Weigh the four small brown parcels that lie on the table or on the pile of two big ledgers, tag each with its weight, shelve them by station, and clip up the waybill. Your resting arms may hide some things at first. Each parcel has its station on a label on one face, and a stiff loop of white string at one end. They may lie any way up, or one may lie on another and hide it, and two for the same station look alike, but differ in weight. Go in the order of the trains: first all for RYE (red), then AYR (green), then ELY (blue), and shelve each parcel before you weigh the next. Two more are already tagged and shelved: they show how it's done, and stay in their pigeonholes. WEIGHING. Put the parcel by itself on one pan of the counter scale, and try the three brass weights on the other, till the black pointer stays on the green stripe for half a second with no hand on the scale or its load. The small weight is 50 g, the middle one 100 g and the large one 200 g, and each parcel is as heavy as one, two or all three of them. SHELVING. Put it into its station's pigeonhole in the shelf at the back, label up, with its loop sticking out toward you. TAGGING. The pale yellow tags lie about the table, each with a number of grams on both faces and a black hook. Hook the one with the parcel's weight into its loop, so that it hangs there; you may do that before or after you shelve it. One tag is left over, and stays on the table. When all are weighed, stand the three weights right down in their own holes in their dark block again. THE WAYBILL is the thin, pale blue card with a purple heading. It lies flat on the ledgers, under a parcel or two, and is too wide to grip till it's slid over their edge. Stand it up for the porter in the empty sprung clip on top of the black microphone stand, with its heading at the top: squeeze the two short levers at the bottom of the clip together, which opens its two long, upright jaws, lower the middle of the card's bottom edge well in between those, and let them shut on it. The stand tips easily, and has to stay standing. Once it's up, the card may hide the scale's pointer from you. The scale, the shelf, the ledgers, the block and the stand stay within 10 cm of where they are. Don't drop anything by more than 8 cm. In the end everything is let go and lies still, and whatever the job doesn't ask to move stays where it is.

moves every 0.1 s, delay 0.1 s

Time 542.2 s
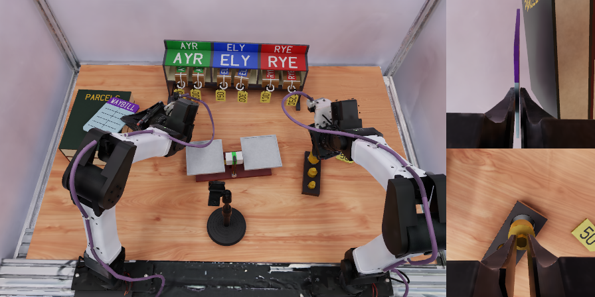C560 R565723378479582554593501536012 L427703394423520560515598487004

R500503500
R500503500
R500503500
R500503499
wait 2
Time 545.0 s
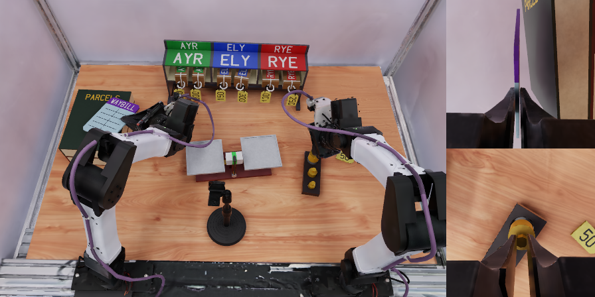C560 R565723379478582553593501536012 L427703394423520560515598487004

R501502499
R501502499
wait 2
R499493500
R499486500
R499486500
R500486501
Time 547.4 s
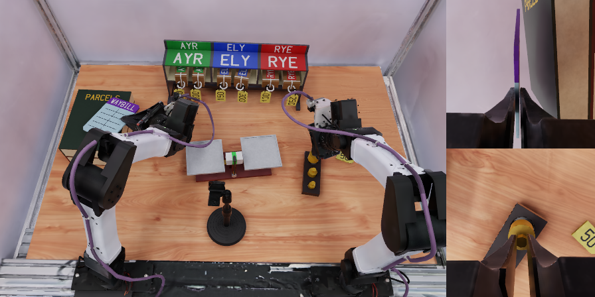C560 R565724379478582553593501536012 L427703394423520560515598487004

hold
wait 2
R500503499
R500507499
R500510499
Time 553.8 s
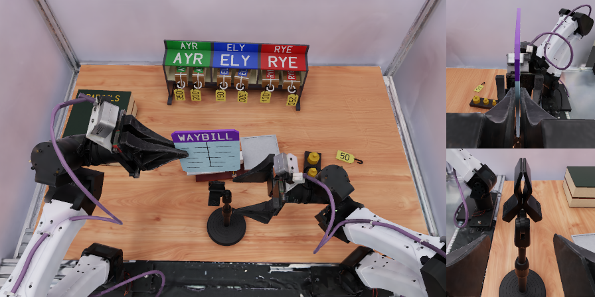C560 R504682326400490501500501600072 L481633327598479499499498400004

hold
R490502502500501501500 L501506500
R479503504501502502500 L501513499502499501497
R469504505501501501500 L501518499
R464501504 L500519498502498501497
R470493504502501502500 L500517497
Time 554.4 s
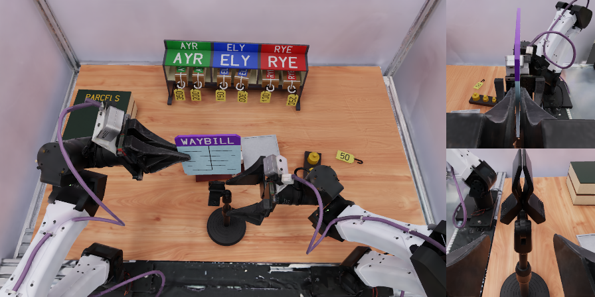C560 R498685326400493500500504600072 L482637327598480499498498400004

R476490501503500503500 L500516497
R485491501503501503500 L500510499
R491494502502501503500 L500505501
R495496502502501502500 L500500502
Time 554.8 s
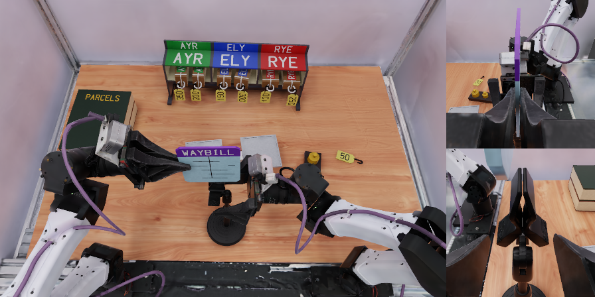C560 R492684326400492500499503600072 L482642325598481498498500400004

R496495502 L500499502
R496496501 L500499502
R496496500 L500499502
R497496500501499502476 L500499502
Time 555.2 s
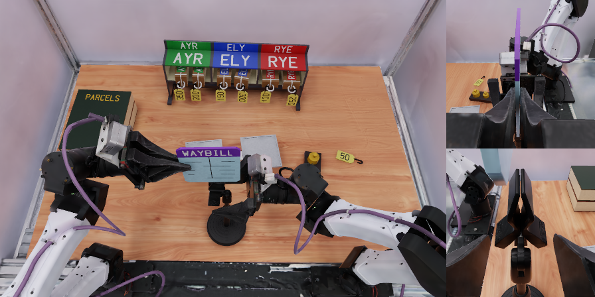C560 R492684326400492500500502600072 L482642325598481498498501400004

R498496499501499502476 L500499503
R499496500501499502482 L500500503
R500496500501500501494
R500496500500500501494
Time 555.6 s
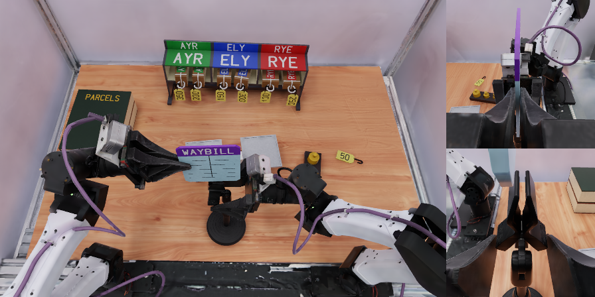C560 R491684326400491500500502600055 L482642325598480500500500400004

R500496500500500501494
R500497500500500501504
R500496500
R500496500
R500497500
R500498500501500501490
hold
R500500500
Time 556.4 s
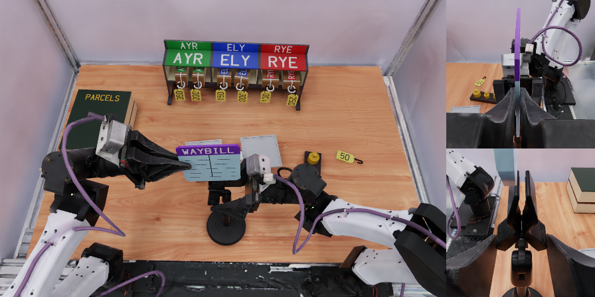C560 R491684326400491500500502600055 L482642326598480500500500400004

R500502500
R500503500
R500503500
R500502499
R501502499
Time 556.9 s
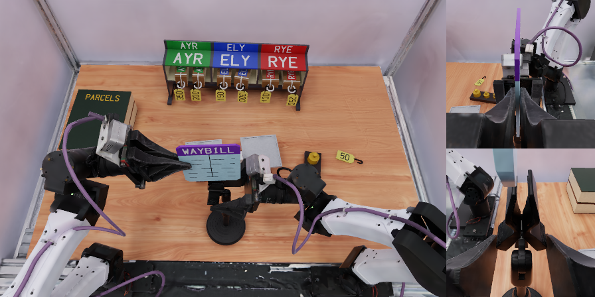C560 R491685326400491500500502600053 L482642326598480500500499400004

R501502499
R501502499
R501502499
R501502499
R501502499
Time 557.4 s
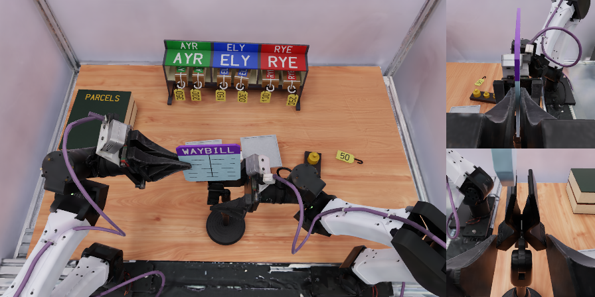C560 R491685326400491500500501600053 L482642326598480500500499400004

R501502499
R501502499
R501502499
R501502499
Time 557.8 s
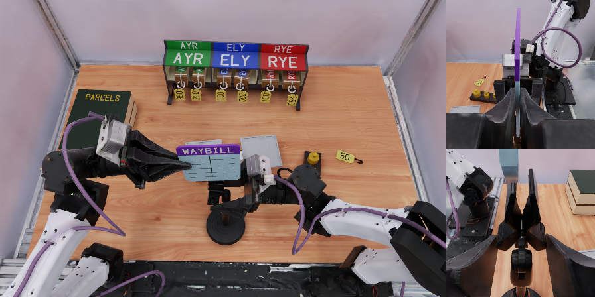C560 R491685326400490500500501600053 L482642326598480500500500400004

R501502499
R501502499
R500502499499500499521
R500502499499500499521
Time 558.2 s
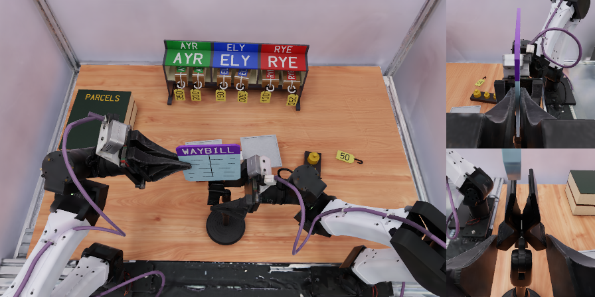C560 R491684326401490500500500600054 L482642326598480500500500400004

R500503499499500499517
R501507499498499498500
R501507500497500497500
R501507500497500497500
R501507500497500497500
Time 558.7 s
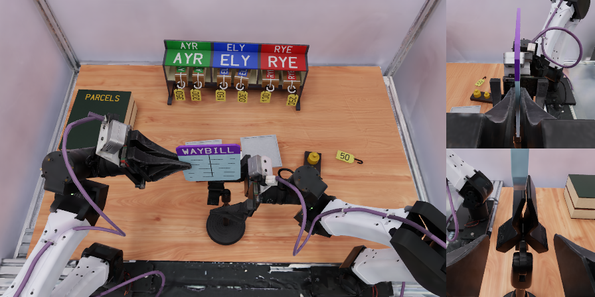C560 R491683326401488500500499600073 L482642326598480500500500400004

R501506499498500498500
R501505499
R508504498498498498500
R515502496498497499500
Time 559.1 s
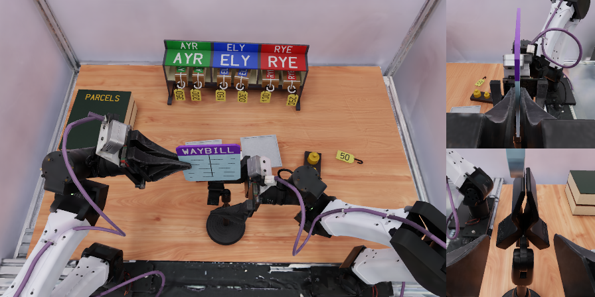C560 R491685326401490500500501600073 L482642326598480500500500400004

R523500497
R528499498
R525499501500500500500
R522500501
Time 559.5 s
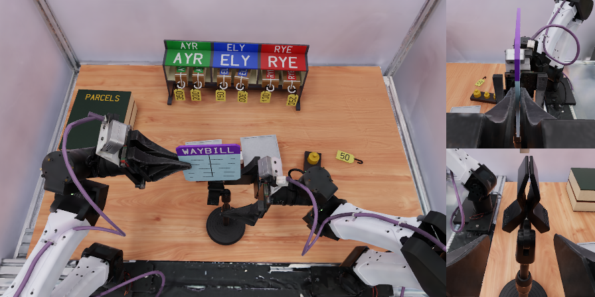C560 R497684325401490499499501600073 L482642326598480500500500400004

R513501501
R507503500
R502504499498499499500
R501504500
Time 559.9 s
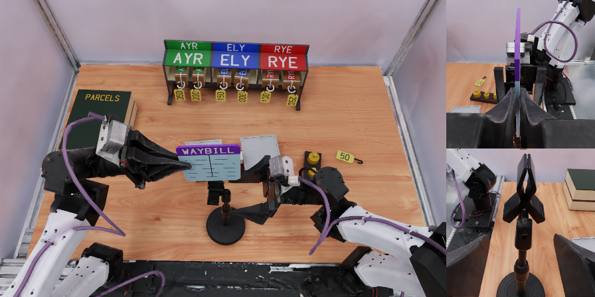C560 R502683326401489499499499600073 L482642326598480500500500400004

R501503500
R501502501
R500502501
hold
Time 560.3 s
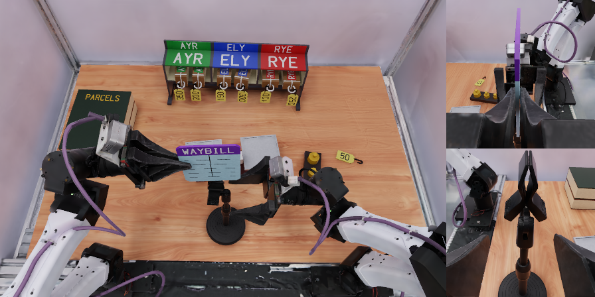C560 R502684325401489499499500600073 L482642326598480500500500400004

hold
hold
hold
hold
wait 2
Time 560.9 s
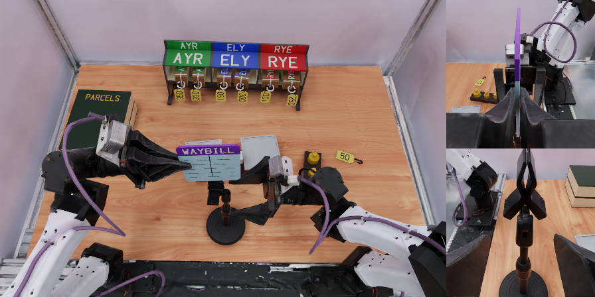C560 R502685326401490499499501600073 L482642326598480500500500400004

hold
hold
R498497502500499500500 L498492499
R497496504 L495485499499500500497
R497496504 L497478502499499499497
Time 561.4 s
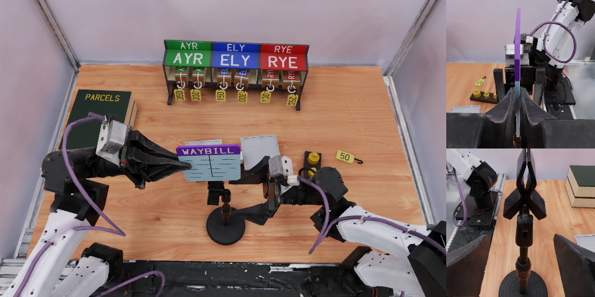C560 R502685326400490499499502600073 L482642325598480500500500400004

R497493503 L499471506
R497490502 L501481504500499498497
R497489502 L501495503
R497489502
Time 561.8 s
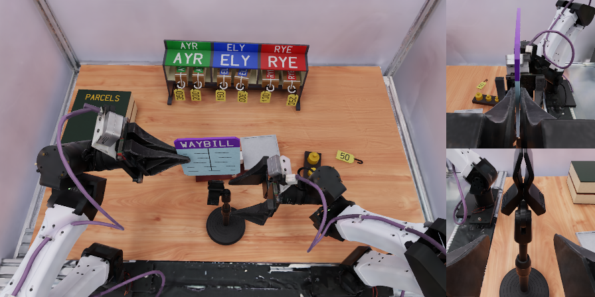C560 R502686326400491499499503600073 L482638327598480500500500400004

R497489502
R497490502 L499498501
R498494501 L499497500
R499498500 L499497501
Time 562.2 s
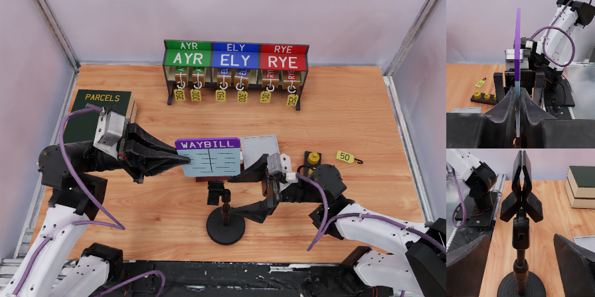C560 R501684327401490499499501600073 L482639327598480500500499400004

L500498501
L500498502
hold
hold
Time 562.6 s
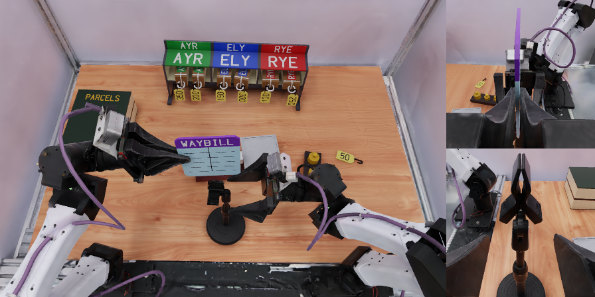C560 R501684327401490499499501600073 L482638327598479501501498400004

hold
hold
hold
R491498502500501500500 L500504497502501501497
R482498503500503500500 L499508495504502501497
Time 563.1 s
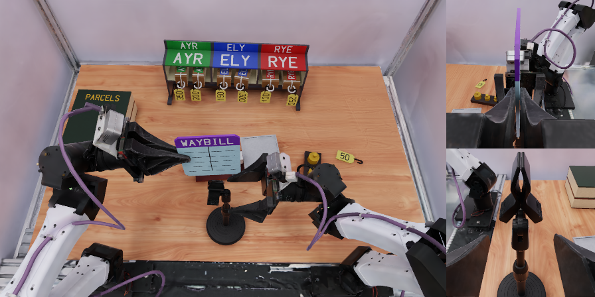C560 R501684327400490499499502600073 L482638327598479501501497400004

R475497503500503500500 L499512495503502502497
R472501502500503500500 L499514495503503502497
R478503502500503499500 L500510495503503502497
R482503503501503500500 L500507495503503502497
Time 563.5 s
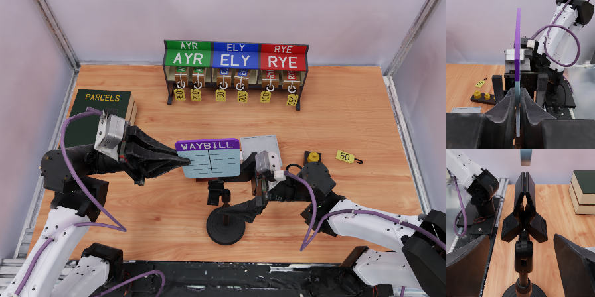C560 R494682326401490497497503600073 L482641327598479501501498400004

R489502503502503500500 L499503495502502502497
R493502504503503500500 L499503496502502502497
R497501504503503500500 L500504496501502502497
R498500503503502500500 L500504497501502502497
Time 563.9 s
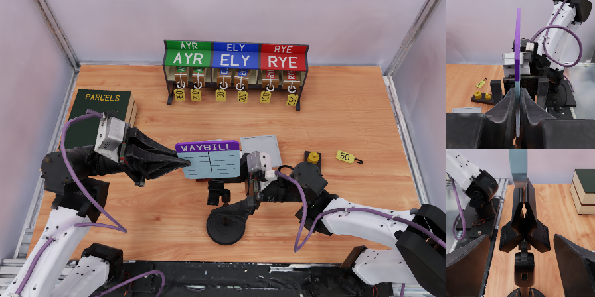C560 R491683326400491498498504600073 L482641327598479500500499400004

R498501503503502500500 L500503497
R498500502503502501500 L500503498
R498501502503501501475 L500502499
R498501501502501500475
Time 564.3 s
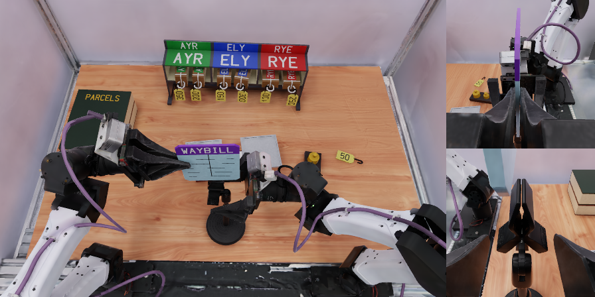C560 R491683326400491499499503600070 L482642326598480499499500400004

R499500501502500500482
R500498500501500501494
R500498500501500501494
R500498500501500501494
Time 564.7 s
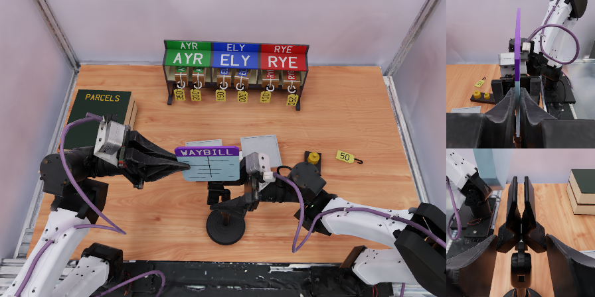C560 R491683327400491500499502600054 L482642325598480498498502400004

R500498500501500501504
hold
hold
hold
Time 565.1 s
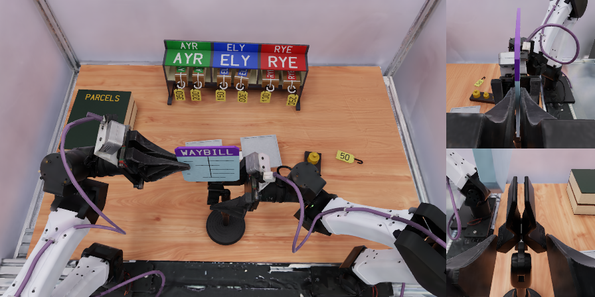C560 R491683327400491500499502600054 L482642325598480498498501400004

R500499500500500501490
R500500500
R500502500
R501502500500500501487
R501503499500500501485
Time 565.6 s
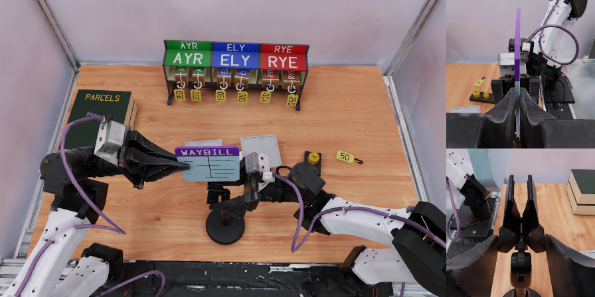C560 R490684327400491499499502600052 L482642325598480498498501400004

R502503499500500500486
R502501498500500501490
R503500498501500501493
R503499498501500501493
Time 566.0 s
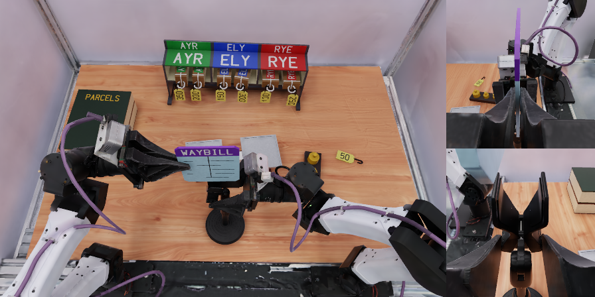C560 R490685327400492499499502600044 L482642325598480498498501400004

R503499499501500501493
R503499499
R503499498
R502499499
R502499499500500501504
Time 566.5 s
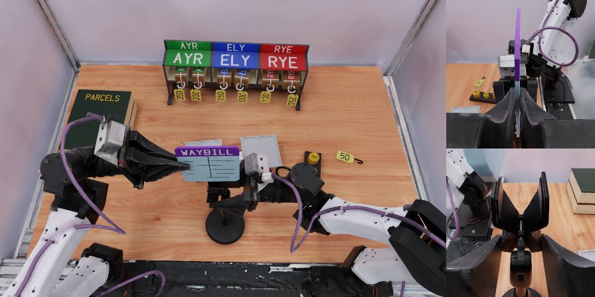C560 R490685327400491499499502600044 L482642325598480498498501400004

hold
hold
hold
hold
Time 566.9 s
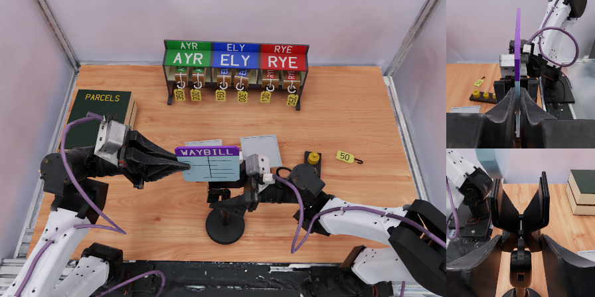C560 R490685327400490500499501600044 L482642325598480498498501400004

L501509503
L503518505501499500497
L503525504
L503525501503499499497
L502520499504499499497
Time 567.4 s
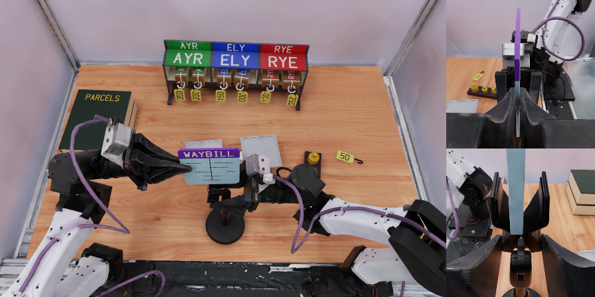C560 R490685327400490500499501600044 L482649327598481500500497400004

L501516497504500499497
L501506496505501499497
L501500495506501499497
L501494495507501498497
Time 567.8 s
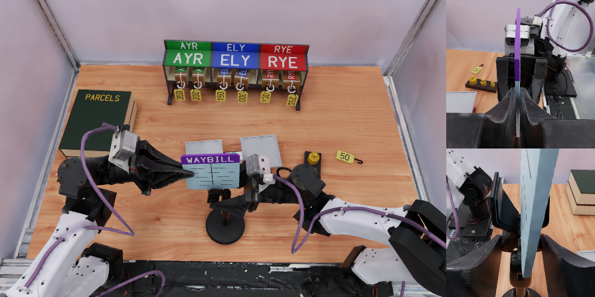C560 R490685327400490500499501600044 L482656328598482502501494400004

L501494495506501498497
L501495495505501499497
L501495495504501499497
L500495496504501499497
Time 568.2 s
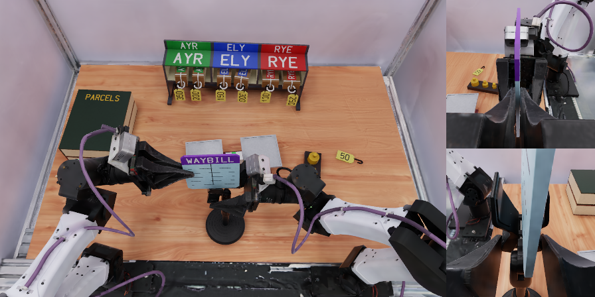C560 R490685327400490500499501600044 L482655328598481501501497400004

L500496497
L500497498
L500498498
hold
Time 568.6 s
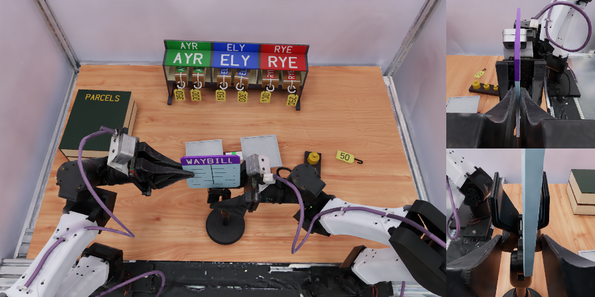C560 R490685326400490499499501600044 L483655327598481500500500400004

hold
hold
R500500500500500500514
hold
hold
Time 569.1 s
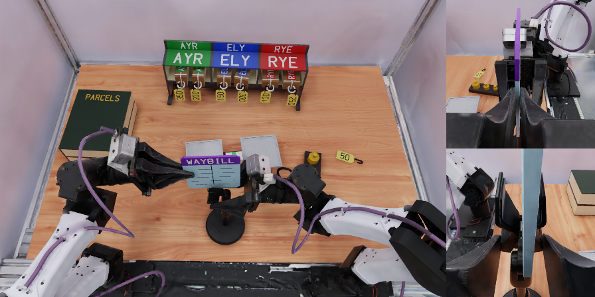C560 R491684326401489499499501600052 L483655327598481500500499400004

R499507501499500498490
R499508501499500498490
R499508501499500498492
R499507501499500498493
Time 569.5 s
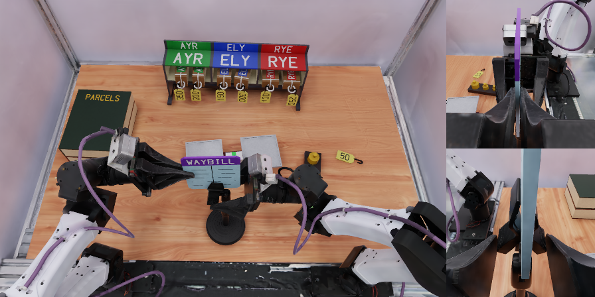C560 R491683326401488500500500600054 L483655327598481500500499400004

R499507501499500498493
R499507501499500498493
R499507501
R499506501499500498504
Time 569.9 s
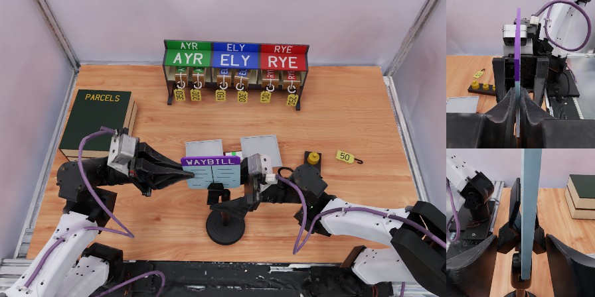C560 R491683326401488499499500600054 L483655327598481500500499400004

R500506500498500498520
R500506500498500497520
R500506500498500497516
hold
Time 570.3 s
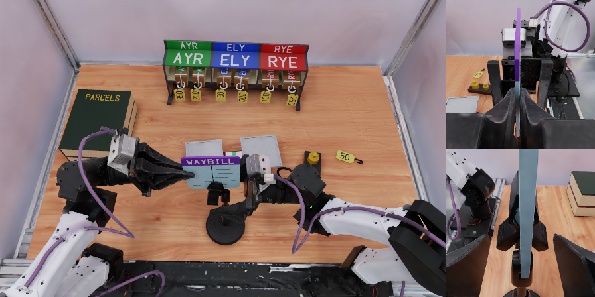C560 R490685326400490499499502600073 L483655327598481500500499400004

R500497501
R500494501
R500494501502501502500
R500494501502501502500
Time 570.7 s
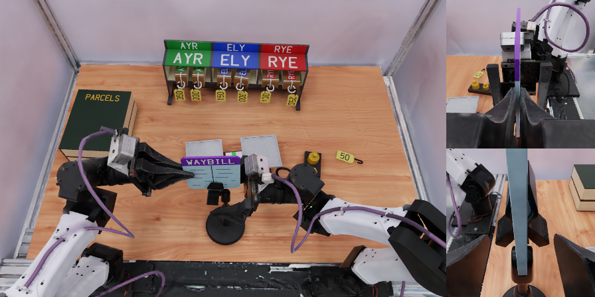C560 R490686326400492499499503600073 L483655327598481500500499400004

R500494501502501502500
R500494501502501502500
R500494501
R508495499502500502500
R516496496501498502500
R527499495501497501500 L500500500500500500533
R536505493500496500500 L500500500500500500533
R538508493499496499500 L500500500500500500528
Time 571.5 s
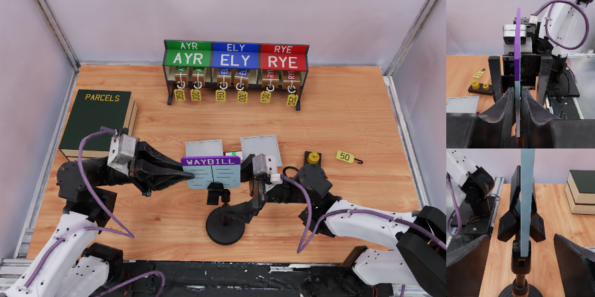C560 R495684327401490500500500600073 L483655327598481500500500400021

R538509492498496499500
R530509493497497499500 L496498497502501500500
R524510494496498499500 L492496493504502499500
R513509493495497499500 L488498493504502500500
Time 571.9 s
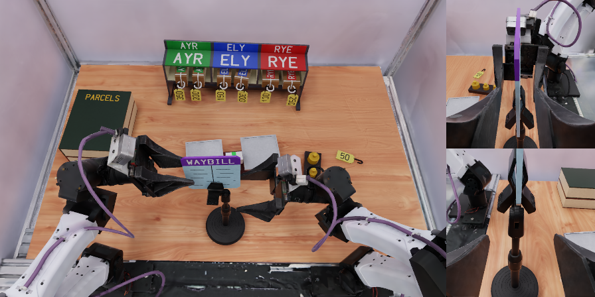C560 R506684328401489501502497600073 L482654327598480500500500400036

R507509493495497498500 L486502493503502500500
R503508494495497498500 L489509497498502501500
R502508494495497498500 L493515500494502502500
R502509495494498498500 L496514499493502502500
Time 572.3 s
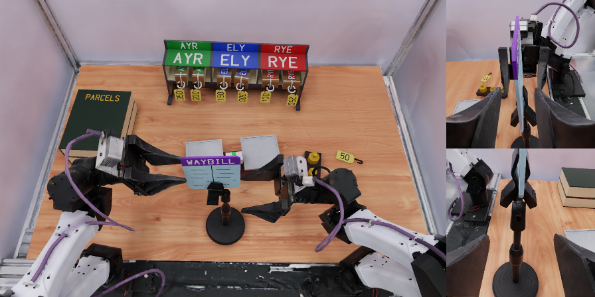C560 R508684327401488500501496600073 L479652327598479500501505400036

R502509496494498498500 L498511497495502502500
R501508497495499498500 L498510497496502502500
R501506498496499499500 L499511498496501502500
R500504499 L499511499496501502500
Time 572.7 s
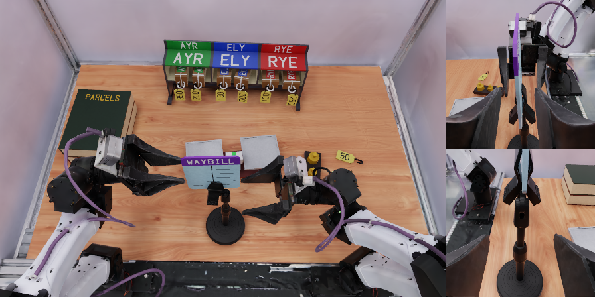C560 R509685326401489499499499600073 L478652327598479499500504400036

R500504500 L499511499496501502500
R500502501 L499510500496501502500
L499506499
L500503500
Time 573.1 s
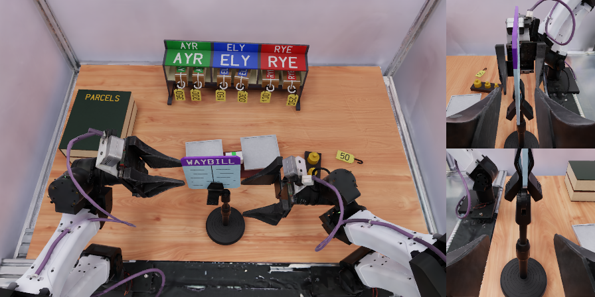C560 R509686326401490499499502600073 L478655326598480499499501400036

hold
hold
hold
hold
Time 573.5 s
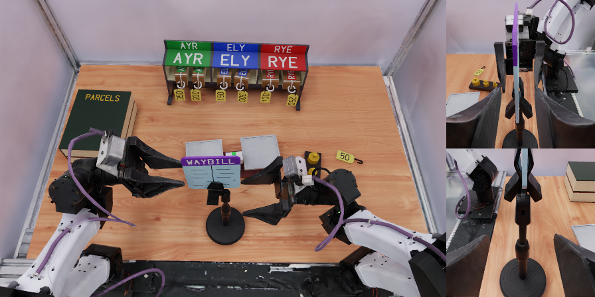C560 R509686326401490499499502600073 L478655326598481499499500400036

hold
hold
hold
hold
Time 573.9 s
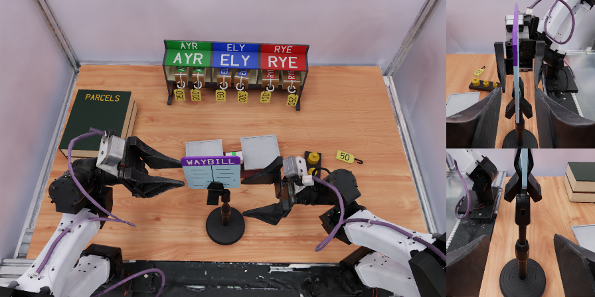C560 R509686326401490499499502600073 L478655326598481499499500400036

hold
hold
hold
hold
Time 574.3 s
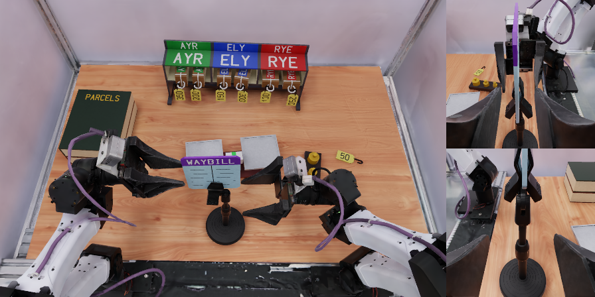C560 R509686326401490499499502600073 L478655326598481499499500400036

hold
hold
hold
hold
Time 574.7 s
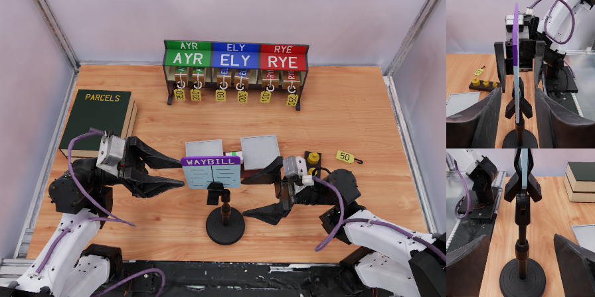C560 R509686326401490499499502600073 L478655326598481499499500400036

done
